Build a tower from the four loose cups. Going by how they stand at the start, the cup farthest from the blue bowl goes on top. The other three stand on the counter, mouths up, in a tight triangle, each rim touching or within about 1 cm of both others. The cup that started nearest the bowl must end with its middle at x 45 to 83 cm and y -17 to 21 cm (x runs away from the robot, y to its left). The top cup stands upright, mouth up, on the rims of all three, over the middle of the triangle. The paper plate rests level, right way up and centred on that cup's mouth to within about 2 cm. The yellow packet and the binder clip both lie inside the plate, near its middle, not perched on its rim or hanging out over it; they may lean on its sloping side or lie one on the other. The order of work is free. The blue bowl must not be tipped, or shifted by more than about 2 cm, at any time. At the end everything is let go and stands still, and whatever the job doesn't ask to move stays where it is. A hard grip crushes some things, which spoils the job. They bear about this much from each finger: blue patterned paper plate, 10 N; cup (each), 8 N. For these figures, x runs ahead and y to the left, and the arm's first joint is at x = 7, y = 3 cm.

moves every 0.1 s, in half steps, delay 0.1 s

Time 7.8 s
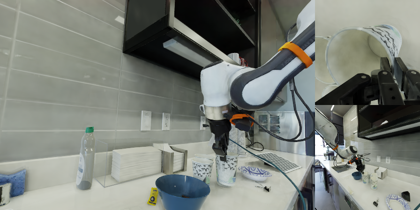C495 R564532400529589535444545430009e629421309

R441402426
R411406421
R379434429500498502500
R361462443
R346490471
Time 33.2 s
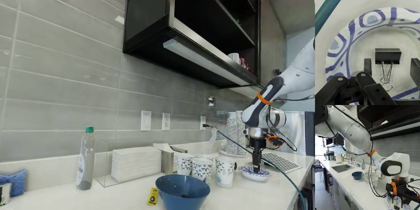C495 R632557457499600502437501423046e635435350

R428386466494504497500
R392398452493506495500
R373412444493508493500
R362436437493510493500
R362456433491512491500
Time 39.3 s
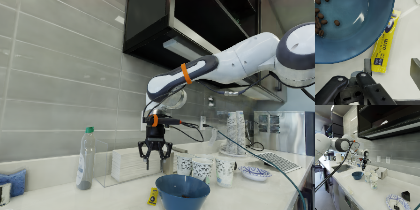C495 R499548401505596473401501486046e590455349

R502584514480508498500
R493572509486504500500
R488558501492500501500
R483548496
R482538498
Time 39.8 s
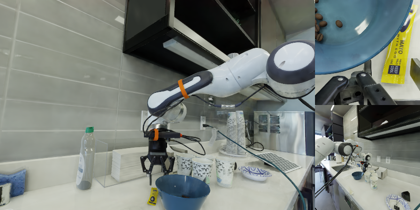C495 R503561401507593464401503490046e588462354

R480532498501498506500
R482526500501498506500
R484522500501498506500
R484518502501498506493
R484516502501498506493
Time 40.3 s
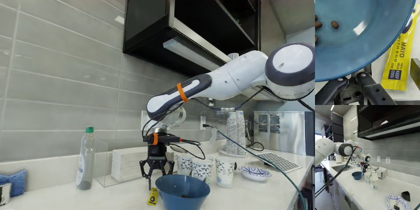C495 R502565400507593463401503491045e588463354

R486512502498498504494
R486512502
R486512502
R486512504
R486510504
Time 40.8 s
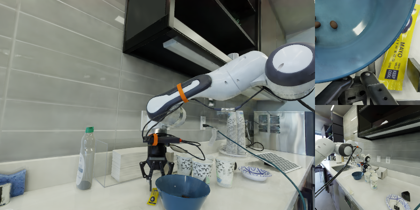C495 R502565400506593463401503490039e588463354

R487508506
R491504507
R493500507
R497498506500500502462
R500500504500500500462
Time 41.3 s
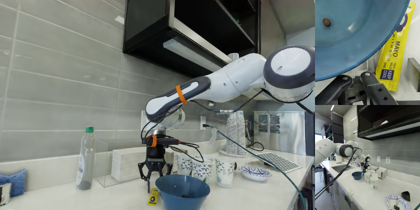C495 R500566400505593463401501490037e587465355

R502500502500500500465
R504500500500500500472
R504500498502500500474
R504500498502500500475
R504500498502500498475
R504500498
R506500497
R506500497
R504500498
R504500498
R504500498
R504500498
R506500497
R506500497
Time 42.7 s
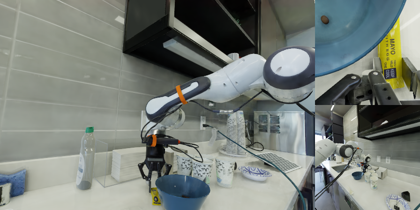C495 R500566400504593463401501490025e587465355

R506500499
R504500500
hold
hold
hold
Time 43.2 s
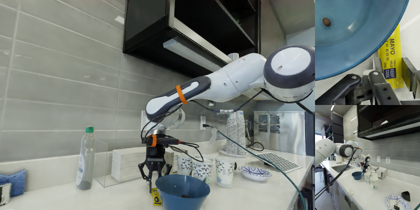C495 R500566400505593463401502490024e587464355

hold
R490484501500508502490
R478466500500516502490
R464444500500524502490
R453424497500530502490
R443412496498534504490
R441408495498536504490
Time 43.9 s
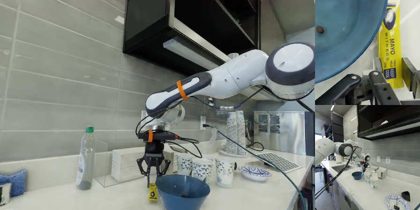C495 R497561400502594465400503502024e588463354

R458402499496528502490
R476400501494520503490
R523392509492496503490
R565386519492476501490
R602388533492458503490
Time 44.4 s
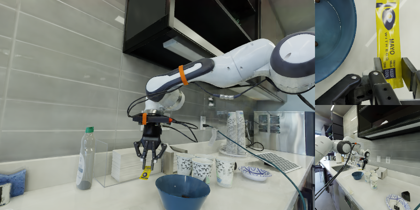C495 R493545401498594467401502513024e589458351

R628394544494448503490
R643414556496444502490
R652434559496442502490
R656462561496442502490
R656480561498444504490
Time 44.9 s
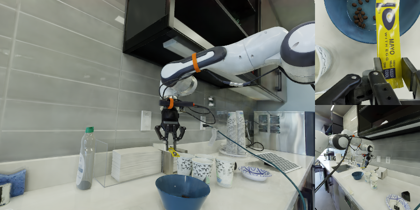C495 R517529412507594468401502484025e598450351

R656494561498446504490
R654502561498448504490
R652504563498452504490
R649508568500456504490
R645508568500460504490
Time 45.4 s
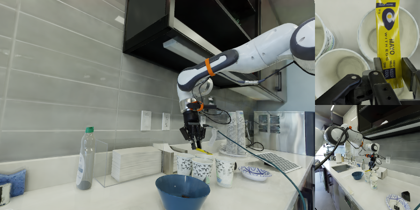C495 R548529426517594472410503456025e608444352

R645508568501462506490
R642508567498466504490
R643506569498468504490
R643506569498470504490
R641508571498472504490
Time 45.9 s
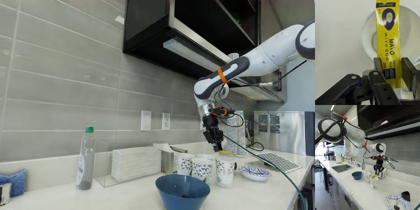C495 R578532440523594475421504439025e616441353

R639512571496474502490
R637516571496476502490
R633532574496478502490
R627550576496478502490
R615578574496480502490
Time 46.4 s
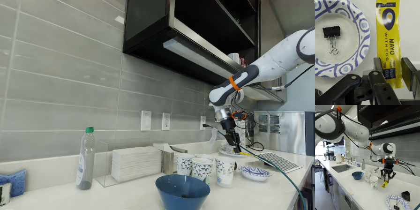C495 R607535451527593476429503430025e623442357

R603600571498482502490
R571606560498486502490
R546604549498490502490
R518582536498492502490
R501562530500492504490
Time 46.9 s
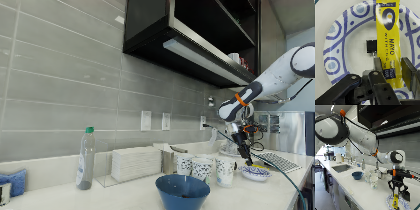C495 R626553459530593476433503426025e627448364

R493532527500492504490
R491514523500494504490
R493502523500494504490
R493500523500494504490
R493500523500494504490
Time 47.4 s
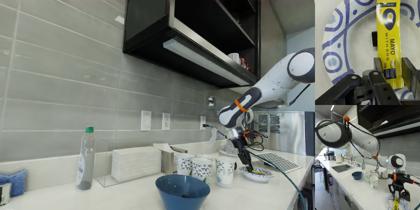C495 R627559460530592476434503425024e627451366

R493500523502496504490
R492502521
R494504515
R495504509
R496504504
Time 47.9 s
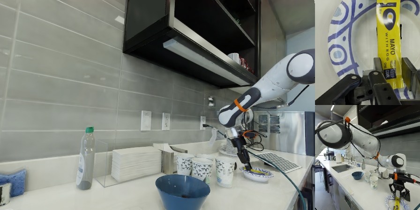C495 R626558462530593478435503424024e627452367

hold
hold
hold
R500498496
R500498496
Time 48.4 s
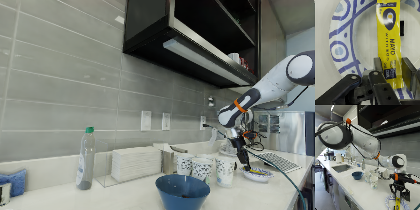C495 R626559463529593478435502424024e627453368

R500498496
R500498496
R500498496
R500498496
R500498496
R500498496
R500498496
R500498496
R500498496
R500498496
R497498494498500500514
R497498494498500500513
R492480499498500500513
R486460504498500500507
R474432499502498500500
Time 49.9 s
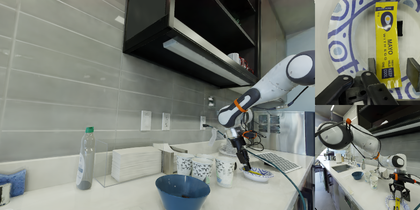C495 R625558463529593478435502424037e627452367

R465410490504498502500
R441400460514492502500
R422398432523488504500
R406414400535482504500
R402432378543480503500
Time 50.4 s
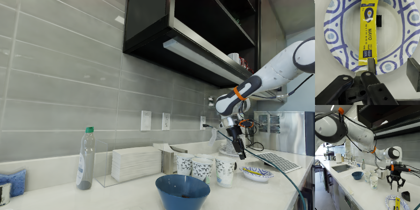C495 R615543460527595485438505421038e626444358

R404448364547480503500
R409456357547480503500
R410462359545480503500
R408462365545480505500
R403466374541484505500
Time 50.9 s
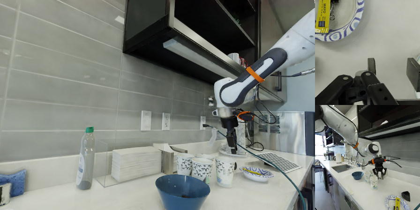C495 R593532439525596513449524418038e627426331

R400466382537486504500
R408480400531488505500
R414494417527490505500
R444514450519492504500
R467528476515496504500
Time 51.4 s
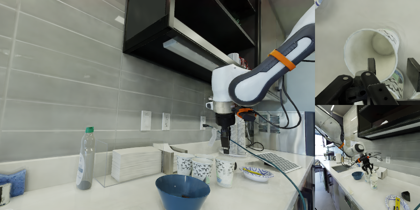C495 R574528418521593532456538419038e630421313

R488522497510498503500
R495514507508500503500
R493504511506500503500
R491500513506498503500
R491498513504498504500
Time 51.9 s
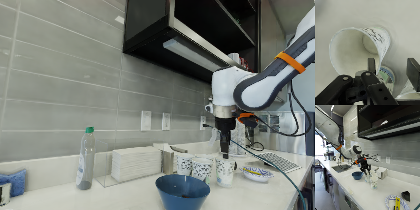C495 R572532414521592534456540420038e630421311

R491500513504498504500
R493500511
R497502508
R498504504
R498504502
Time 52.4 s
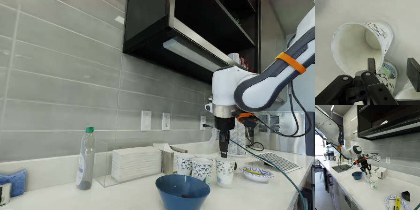C495 R571531416519591537456541420038e630421311

hold
hold
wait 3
R501510506
R504524514
R508540519
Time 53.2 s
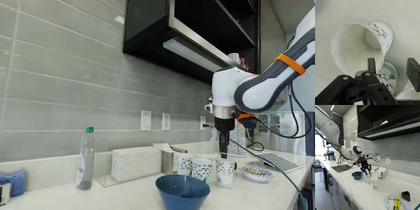C495 R572532416519591537456541420038e630421312

R510552521
R510554521
R510548519
R510536515
R508524513
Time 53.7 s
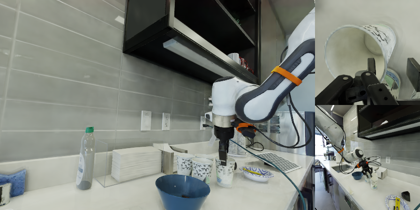C495 R573541419519591536457541420038e628422318

R507512509502502500470
R505504508502502500470
R505500506500500500473
R503498506500500500482
R503498506500500500491
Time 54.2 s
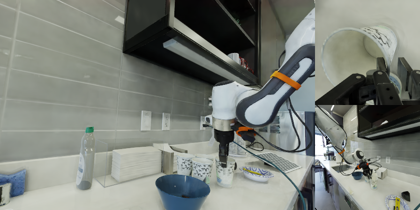C495 R573543420519591537456541420013e627423320

R503498506
R503498506
R500498504
hold
hold
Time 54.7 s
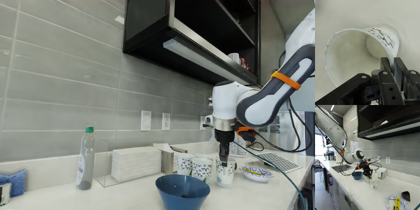C495 R574543421519591537456541421008e627423320

hold
hold
R502500504504500498500
R505500508508500495500
R507502507511500495500
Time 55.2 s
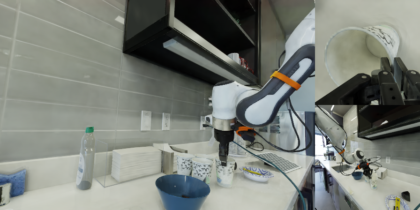C495 R574543421520591538457542420008e627423320

R507502507513502494500
R505500506513502494500
R504496502513504494500
R504488500511504495500
R506482497510504497500
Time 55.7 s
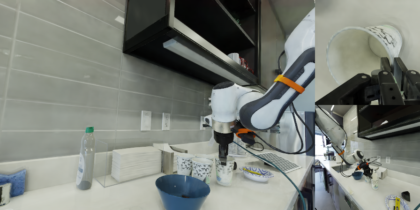C495 R574542424523586545460550423008e627423321

R507466493502504500500
R507450489494506503500
R506440485491506505500
R508438483488504503500
R512454483490502501500
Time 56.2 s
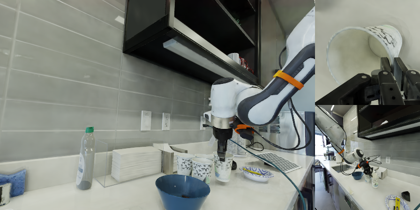C495 R573538424521587544458549423008e628422319

R514472484494502499500
R514486484496502498500
R514492484496504498500
R512494485496504498500
R514494484496504498500
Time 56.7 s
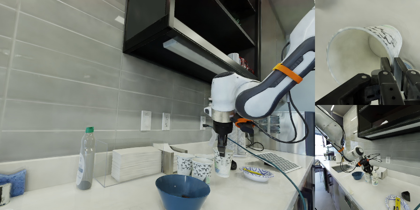C495 R573534424520588543458547422008e629422316

R511492487
R507494489
R503496490
R501500492
R501502494
